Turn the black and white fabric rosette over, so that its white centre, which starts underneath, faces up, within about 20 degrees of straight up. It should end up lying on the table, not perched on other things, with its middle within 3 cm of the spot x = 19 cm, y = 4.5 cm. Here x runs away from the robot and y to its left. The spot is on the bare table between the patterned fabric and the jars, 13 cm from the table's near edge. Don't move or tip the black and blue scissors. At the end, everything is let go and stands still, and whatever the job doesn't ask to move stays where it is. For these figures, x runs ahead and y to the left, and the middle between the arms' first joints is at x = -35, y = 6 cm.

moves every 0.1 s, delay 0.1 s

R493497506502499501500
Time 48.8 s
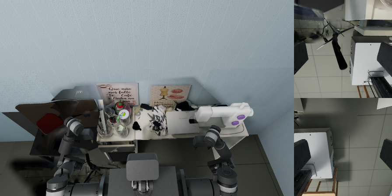C555 R600801350502600500600498503086e629773317 L393802361503600498600497503086e376773318

R485495512505498501500
R473492519508497502500e499490512
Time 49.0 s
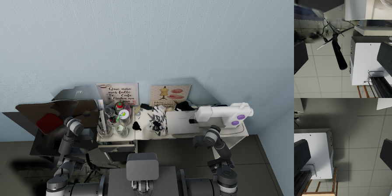C555 R599800351502600501600498504086e628773318 L393802361503600498600497503086e376773318

R463490525511496503500e498488516
R453490527513494503500
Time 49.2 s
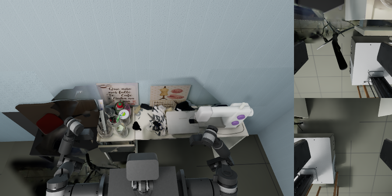C555 R594799354500600506600499505086e628771320 L393802361503600498600497503086e376773318

R445490527515494503500
R440492525516494504500
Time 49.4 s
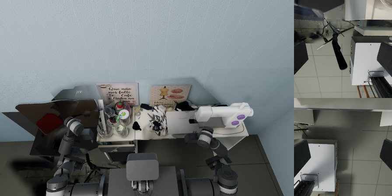C555 R586797359498599515600501509086e625770323 L393802361503600498600497503086e376773318

R439494522516494504500
R438497520515494504500
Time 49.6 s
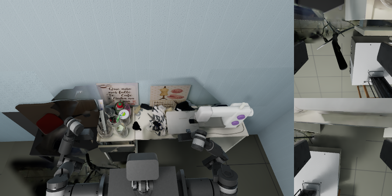C555 R570795366493595530599503514086e618770327 L393802361503600498600497503086e376773318

R437498519515493504500
R437499518516493504500
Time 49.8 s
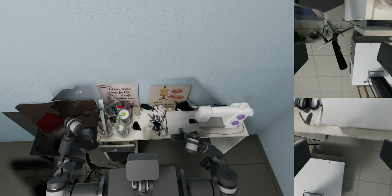C555 R557794370489591540598504518086e612771328 L393802361503600498600497503086e376773318

R437501517516494504500e468510498
R437503516515494503500e468511495
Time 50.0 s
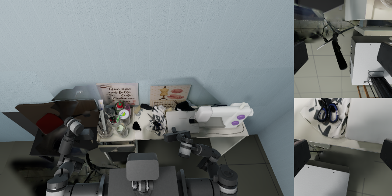C555 R547794373485587548597504522086e608771329 L393802361503600498600497503086e376773318

R436504516515494503500
R436506516516494504500
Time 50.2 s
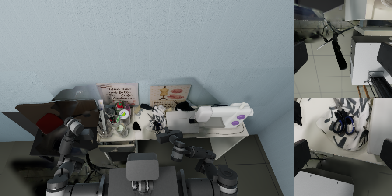C555 R531795377480579559596504527086e600774328 L393802361503600498600497503086e376773318

R437507516516493504500
R438510516515493503500
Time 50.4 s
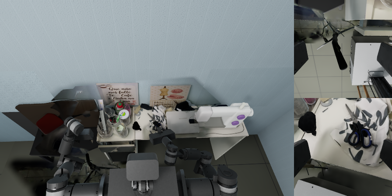C555 R518796381475570567595504532086e596775327 L393802361503600498600497503086e376773318

R439512517515494503500e474506493
R446514516514494503500e478505493
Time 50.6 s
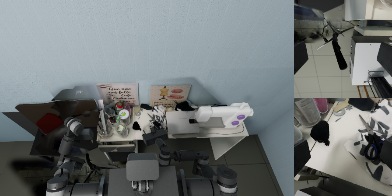C555 R505799384471562573593502536086e591775326 L393802361503600498600497503086e376773318

R453515515512494503500
R465514513510495502500
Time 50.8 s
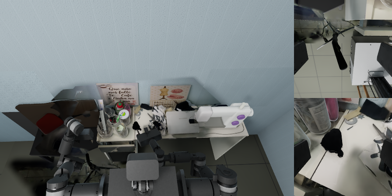C555 R495802388466554577592501540086e586776325 L393802361503600498600497503086e376773318

R473513511508496502500
R482510508505498501500
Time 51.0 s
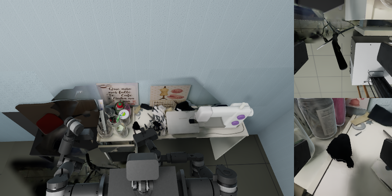C555 R488805391463548580591500542086e584776324 L393802361503600498600497503086e376773318

R488507504503498501500
R493503501
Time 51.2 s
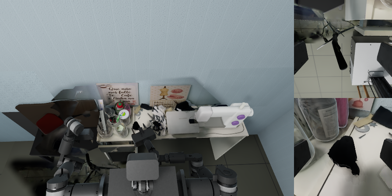C555 R485807392462545581590499543086e582776324 L393802361503600498600497503086e376773318

R497501499
R497500498
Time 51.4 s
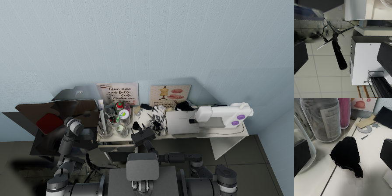C555 R484807393461544581590499544086e582776324 L393802361503600498600497503086e376773318

R497500498
R498500498
R498500498
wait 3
R498503505503500501500
R495506509506500502500
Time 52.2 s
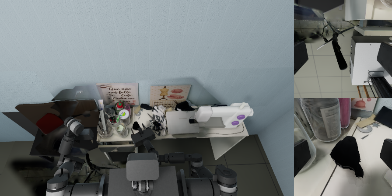C555 R484807393461544581590499544086e582777324 L393802361503600498600497503086e376773318

R494510512508500503500
R492511514509500504500
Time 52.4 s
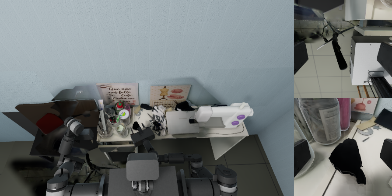C555 R483809395460538583590499544086e581777323 L393802361503600498600497503086e376773318

R493513513510500504500
R493515512510499503500
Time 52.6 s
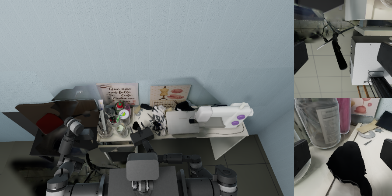C555 R482811398459533585590500543086e580777322 L393802361503600498600497503086e376773318

R495514509509499502500
R495512506508500503500
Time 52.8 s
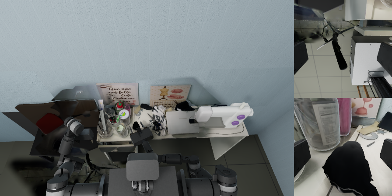C555 R480815401458524588590499543086e577778320 L393802361503600498600497503086e376773318

R496510504506500502500
R497508503505499501500
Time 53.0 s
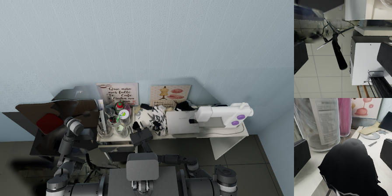C555 R480817402458519589590500543086e574778319 L393802361503600498600497503086e376773318

R498506502503499501500
R499503501502500500500
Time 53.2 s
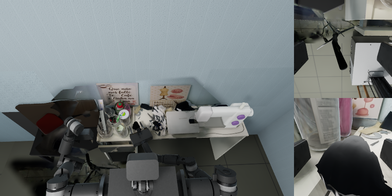C555 R479819403457515589590499544086e571778318 L393802361503600498600497503086e376773318

R499501500501500500460
R499500500500500500460
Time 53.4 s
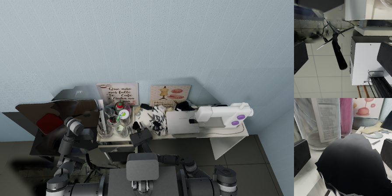C555 R479819403457514589590499544086e570778318 L393802361503600498600497503086e376773318

R500500500500500500477
R500500500500500500491
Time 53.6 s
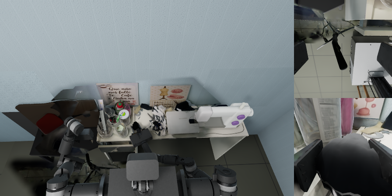C555 R478819403456514589590499544049e570777318 L393802361503600498600497503086e376773318

R500500500500500500495
hold
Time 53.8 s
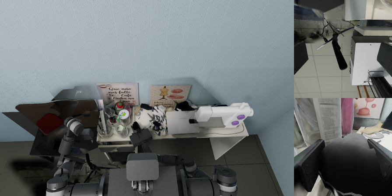C555 R478819403456514589590499544046e570777318 L393802361503600498600497503086e376773318

hold
R500500500500500500507
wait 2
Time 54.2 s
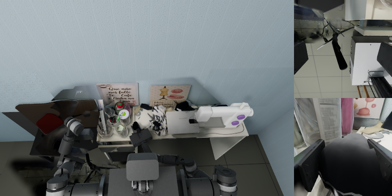C555 R478819403456514589590499544046e570778318 L393802361503600498600497503086e376773318

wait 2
R500494500498500499500
R501488500495500498500
R504483502492500498500
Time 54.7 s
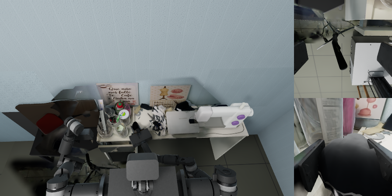C555 R478818402456516588590498545046e572778318 L393802361503600498600497503086e376773318

R507479504490500497500
R508483505492500498500
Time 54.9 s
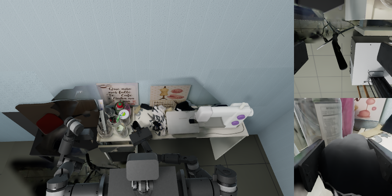C555 R479814402457523587589498545046e575777321 L393802361503600498600497503086e376773318

R508487506493500499500
R505494504496500499500e508494509
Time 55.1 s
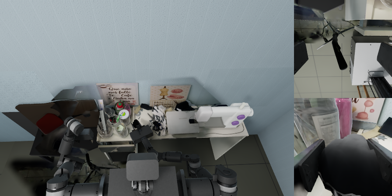C555 R480810403457528586589499545046e578776323 L393802361503600498600497503086e376773318

R502498501e503496506
hold
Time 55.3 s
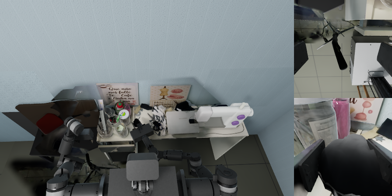C555 R481809404457530585589500545046e579775325 L393802361503600498600497503086e376773318

hold
hold
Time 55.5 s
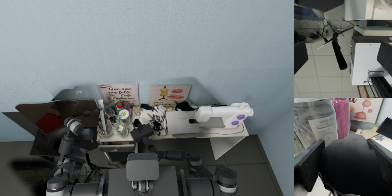C555 R481809404457530585589500545046e580775325 L393802361503600498600497503086e376773318

hold
R502497501496503508500
R503494502492506516500
R506493503486510527500
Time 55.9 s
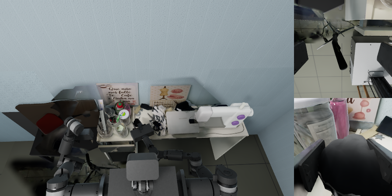C555 R481808405457531585590509542046e580775324 L393802361503600498600497503086e376773318

R508493504480513536500
R509495505478516540500
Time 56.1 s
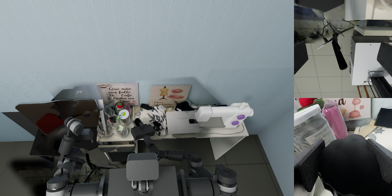C555 R483806406457532585588535531046e581777323 L393802361503600498600497503086e376773318

R510497506476518542500
R510499506476518543500e500508489
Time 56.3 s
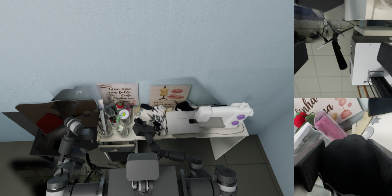C555 R485806407458534584581557517046e582779321 L393802361503600498600497503086e376773318

R510500506476519543500e499507489
R510501505477520542500
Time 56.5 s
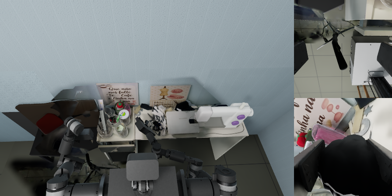C555 R487805408458537583558581494046e582781318 L393802361503600498600497503086e376773318

R509502505477520542500
R508505504479520543500
